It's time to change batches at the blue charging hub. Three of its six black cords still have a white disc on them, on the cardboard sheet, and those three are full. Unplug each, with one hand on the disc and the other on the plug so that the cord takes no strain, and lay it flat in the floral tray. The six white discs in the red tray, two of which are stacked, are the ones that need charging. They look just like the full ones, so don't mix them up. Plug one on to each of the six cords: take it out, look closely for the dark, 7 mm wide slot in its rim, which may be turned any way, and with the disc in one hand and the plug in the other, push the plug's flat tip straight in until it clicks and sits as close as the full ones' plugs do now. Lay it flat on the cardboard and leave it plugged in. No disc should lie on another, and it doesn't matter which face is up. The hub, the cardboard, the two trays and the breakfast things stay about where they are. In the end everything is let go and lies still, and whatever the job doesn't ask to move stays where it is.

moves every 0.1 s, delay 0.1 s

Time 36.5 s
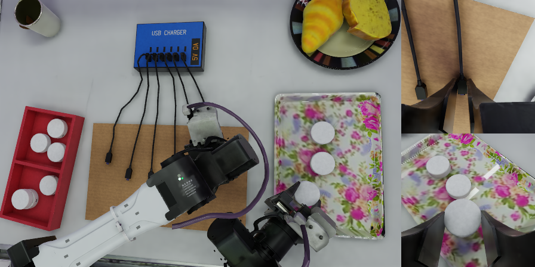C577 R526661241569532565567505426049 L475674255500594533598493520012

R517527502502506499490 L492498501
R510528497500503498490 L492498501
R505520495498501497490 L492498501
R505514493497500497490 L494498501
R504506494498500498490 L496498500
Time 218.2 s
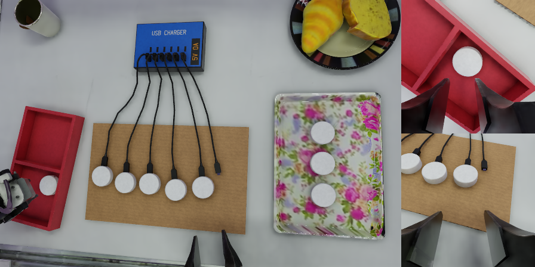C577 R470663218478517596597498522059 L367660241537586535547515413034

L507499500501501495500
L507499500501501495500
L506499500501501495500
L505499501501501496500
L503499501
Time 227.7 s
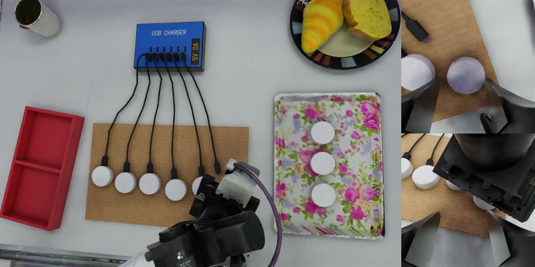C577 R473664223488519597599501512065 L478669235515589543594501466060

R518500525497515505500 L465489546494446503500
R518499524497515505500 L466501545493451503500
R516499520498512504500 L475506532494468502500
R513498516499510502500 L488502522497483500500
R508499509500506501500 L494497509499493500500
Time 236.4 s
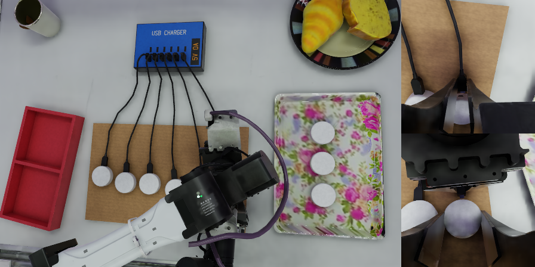C577 R480671243507525597600499493049 L479673254496589545600502506012

hold
L500498500
hold
L499498500
L498498499499499500490
L498497498
L498496498
L498496497498500500490
L498496496
L499496494496500500490
L499496493495500499490
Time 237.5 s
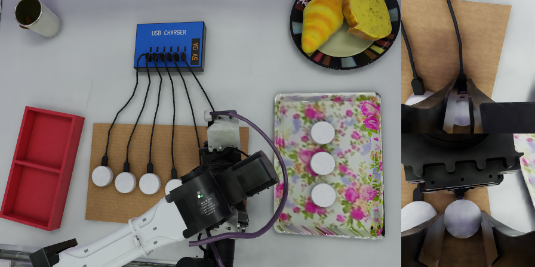C577 R480671243508524597600499492049 L479673254495589545600502506012

L500496493495500499490
L502496494496500498490
L502496494496500498490
L502496495496500498490
L502496495496500498490
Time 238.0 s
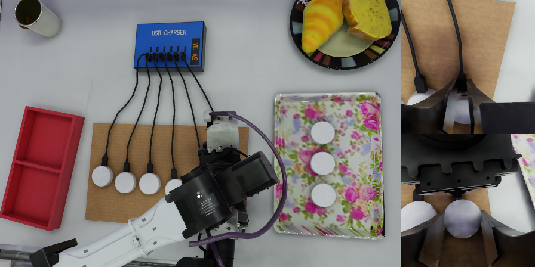C577 R480671243508524597600499492049 L478673253494590543600503506012

L502496495497500498490
L502497496497500498490
L501499496497500499490
L501499497
L501499497
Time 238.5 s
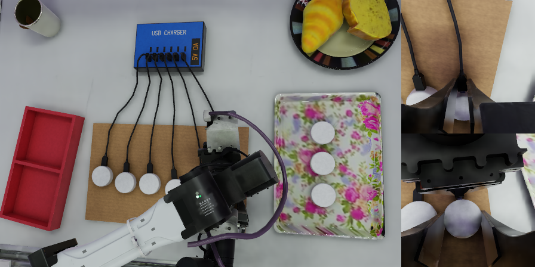C577 R480671243508524597600499492049 L479671253496591542600501506012

L500502497
L499504497
L498504497
L498504497
L498504498
L498504498
R500500500 L499504498
R500498500 L499504498
R500497500 L499503498
R500495500500500502490
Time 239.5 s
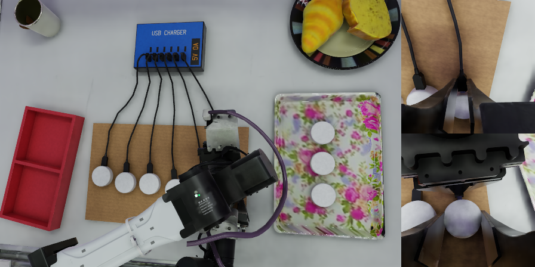C577 R480671243508524597600498492049 L479671253496591542600501506012

R500495501
R500495501
R499495502
R499495503501501503490
R500495503501501503490
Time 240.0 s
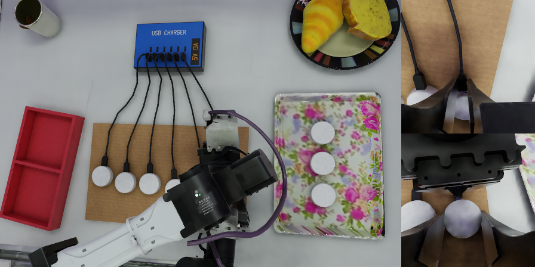C577 R481671243509525596600498492049 L479672253496591541600502506012

R499495503501501503490
R499495503501501503490
R499495502501501503490
R499495503501501503490
R499495502
R499495502
R499496502
R500498501
R500498501
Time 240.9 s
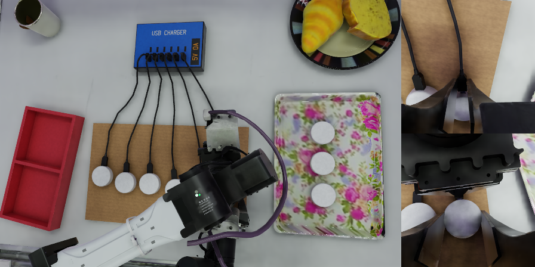C577 R480670243508525596600500492049 L479671253496591542600501506012

R500498501
R500498501
R499498501
R500498501
R500498501
R500498501
hold
R500498501
L500501496498500500490
R500499501 L500501493497500499490
L500501491495500499490
L501502489494500499490
L501501486492501499490
L501502483491501498490
R500498501 L501502480489501498490
R500498501 L501502477488502498490
R500498501 L501502477488502498490
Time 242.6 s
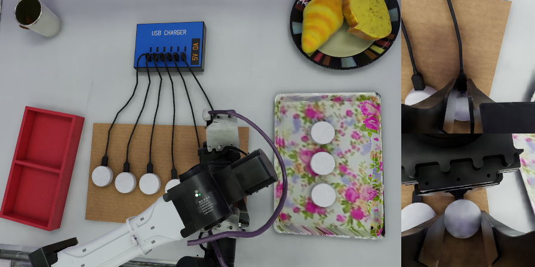C577 R481671243508525596600500492049 L479672253497591541600501507012

R500498501 L501503476487502498490
R500498501 L501503474487502498490
R500498501 L501503475488502499490
R500498501 L501502476489502499490
R500498501 L501503476489502499490
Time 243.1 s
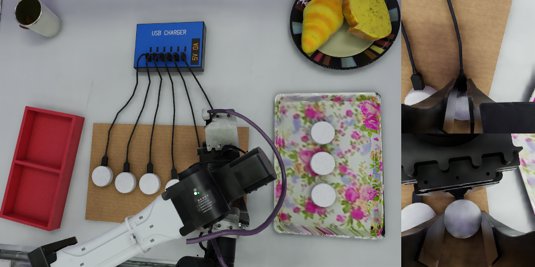C577 R481671243508525596600500492049 L479672253497592540600500507012

R500498501 L501502476489502499490
L501503476489503499490
L500503479490502500490
L500503480491502500490
L500503479491502500490
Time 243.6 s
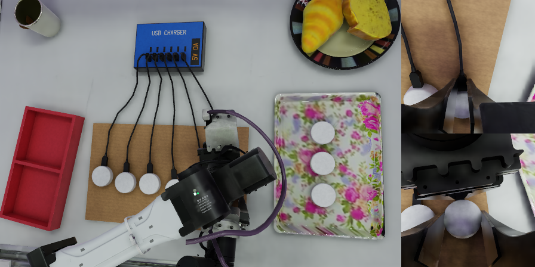C577 R481670244509524597600500491049 L479672252498592538600499507012

L500503479491502500490
L500503480491502500490
L500503480491502500490
L500503479491502500490
L500503480491502500490
L500503479491502500490
L500503479491502500490
L500503479491502500490
L500503479491502500490
L500503480491502500490
L500503480491502500490
R500501499 L499502487495502501490
L499501495499501502490
L499500495
L499500501502501502490
R500502498499499498490 L499500505505500502490
R501503498 L500500506505500502490
R501503498 L500501507505500502490
R501503498 L500501508505500501490
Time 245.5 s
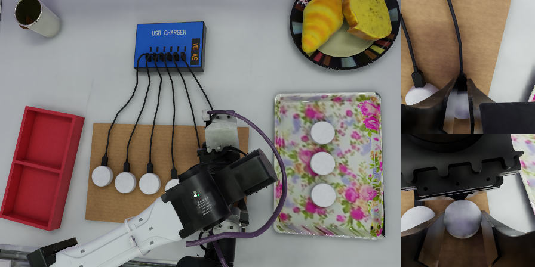C577 R480670244508524597600502491049 L479671252497591541600501507012

R501503498 L500502506503500501490
R501503498 L500503504
R501504499 L500503501500500500490
R501504499 L500503498498500500490
R501505499498500497490 L500503499
R501505499498500497490 L500504500
R501506499498500497490 L500504500
R501507499498500497490 L500504500
R501507499498500497490 L500504500
R501507499498499497490 L499504501
R500507499498499497490 L499504501
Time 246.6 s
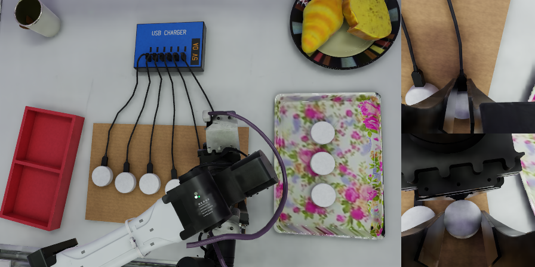C577 R480670244509523597600501491049 L479671252497591541600501507012

R500507499498499497490 L499504501
R500506499498499497490 L499503501
R500504499
R500503499
R500502500
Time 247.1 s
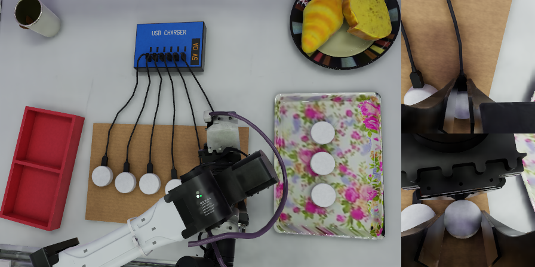C577 R480671243509524597600499491049 L479672252496592540600501507012

hold
hold
hold
hold
hold
R500501499499499500514 L500499501501500500521
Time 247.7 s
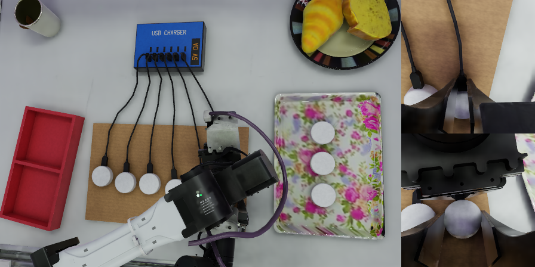C577 R480671243509524597600499491049 L479672252496592540600501507012

R500501499499499500510 L500499501501500500521
R500501499499499500508 L500499501501500500519
L504498506504500498500
L506498508505500497500
L506498508505500497500
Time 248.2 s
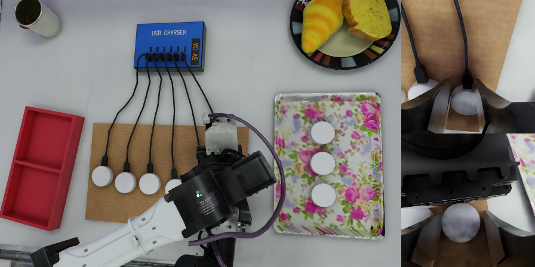C577 R481671243510525596600498491058 L477673250494593536600504506032

L505496508505500497500
R498499499 L505494508505500497500
R497498498500498501500 L505493508504499497500
R498494495501498502500 L504489509504499497500
R499491493502497504500 L501485508503499497500
